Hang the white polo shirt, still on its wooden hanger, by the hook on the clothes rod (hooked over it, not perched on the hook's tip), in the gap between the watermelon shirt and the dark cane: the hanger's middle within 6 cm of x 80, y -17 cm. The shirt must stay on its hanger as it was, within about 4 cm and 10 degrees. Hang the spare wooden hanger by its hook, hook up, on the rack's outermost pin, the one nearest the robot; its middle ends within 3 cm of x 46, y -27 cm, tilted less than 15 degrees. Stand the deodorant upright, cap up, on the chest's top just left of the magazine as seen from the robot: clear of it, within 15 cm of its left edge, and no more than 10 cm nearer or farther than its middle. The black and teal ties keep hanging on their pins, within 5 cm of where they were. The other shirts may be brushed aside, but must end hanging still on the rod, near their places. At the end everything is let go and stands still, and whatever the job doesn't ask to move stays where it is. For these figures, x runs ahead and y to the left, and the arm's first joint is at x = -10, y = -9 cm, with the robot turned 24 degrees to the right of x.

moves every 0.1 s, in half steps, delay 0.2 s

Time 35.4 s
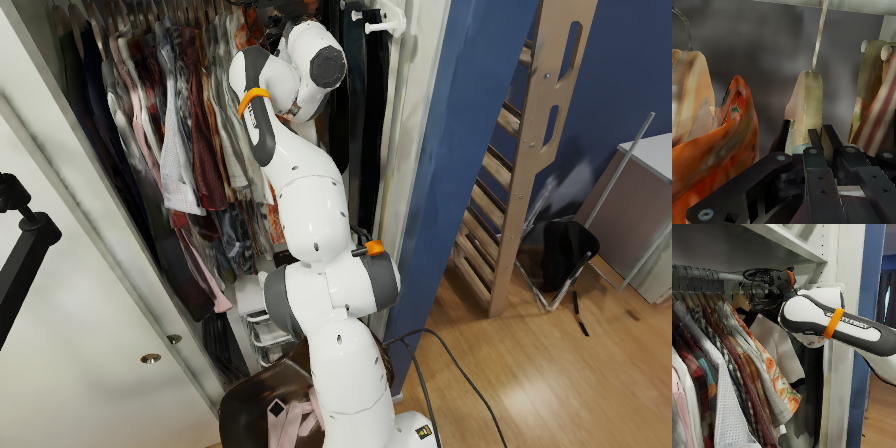C546 R471574495468505595594490532009e501626335

R500500500500500500536
R500500500500500500536
R500500500500500500535
R498504501500500500526
R501508489500500500517
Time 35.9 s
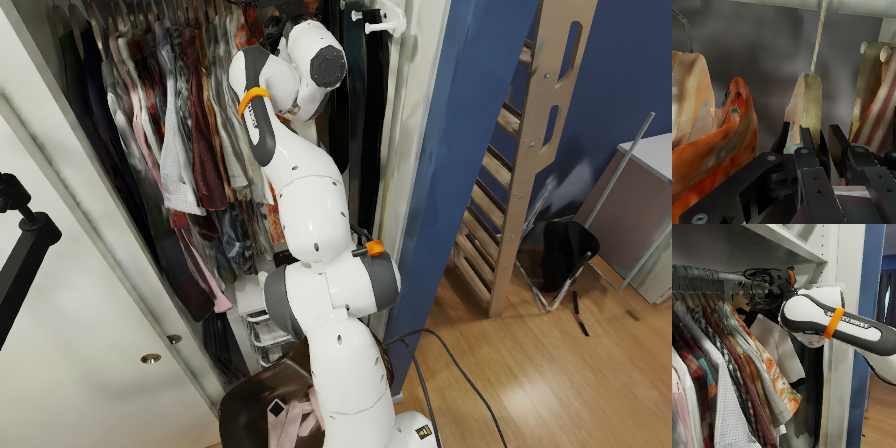C546 R471573495468504595594490532023e501626335

R504508475500500500508
R512506444
R520506416
R526510378500496494500
R530518349501492492500
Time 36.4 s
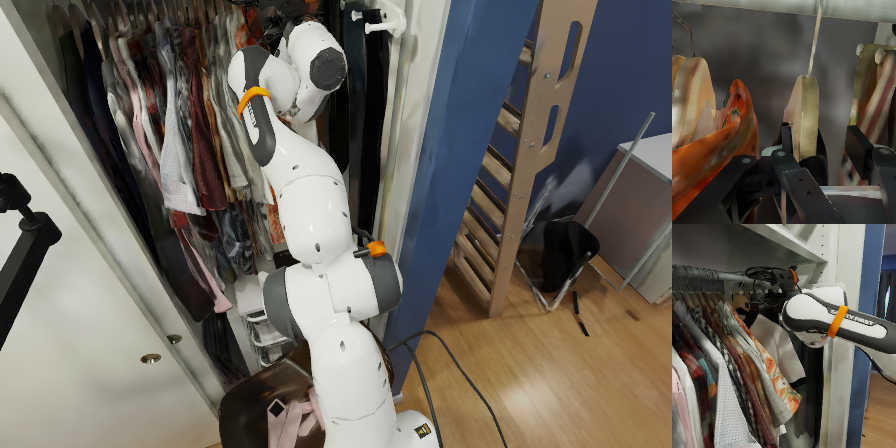C546 R472572492469503595594490531045e502623330

R532528318499488487505
R532538294500486484505
R531546278500484482506
R529558269500482479500
R527580276497482476500
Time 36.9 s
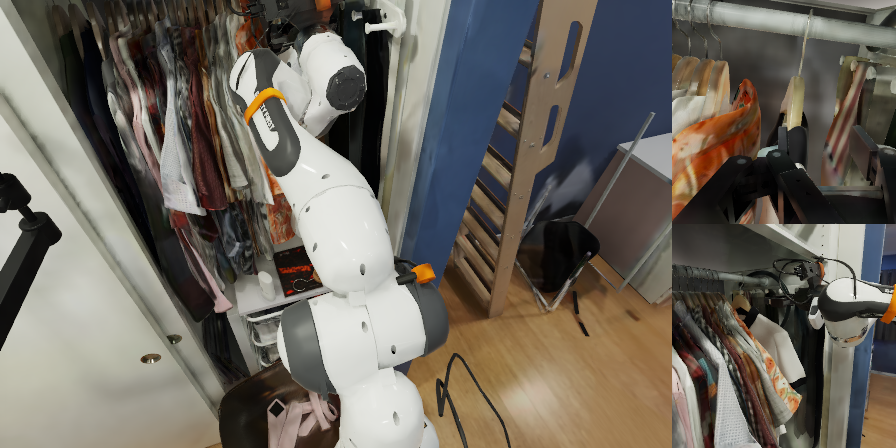C546 R480568468467501594593486532050e513609306

R530586285496484474500
R531606308489486470500
R532624331482486465500
R530656362473488460500
R532676384466488458500
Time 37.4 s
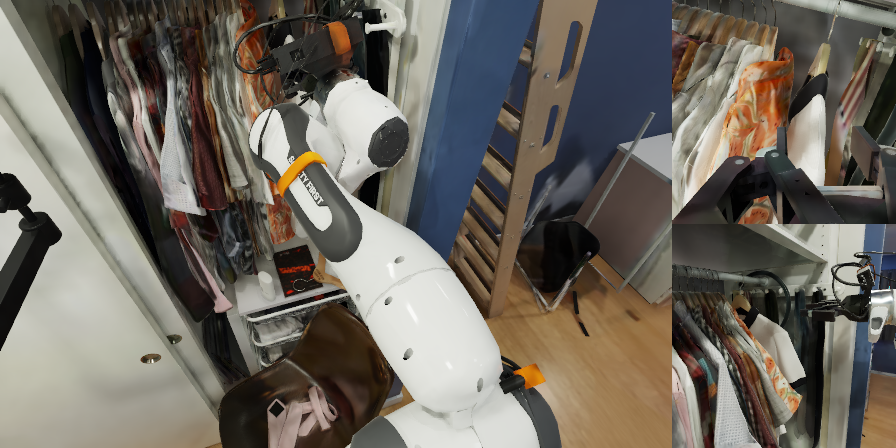C546 R485578433458508590587476543052e533608272

R531688401462490459500
R530688410459492459500e462536403
R529686421460492461500e454528423
R527682431460492461500
R527682452460492461500
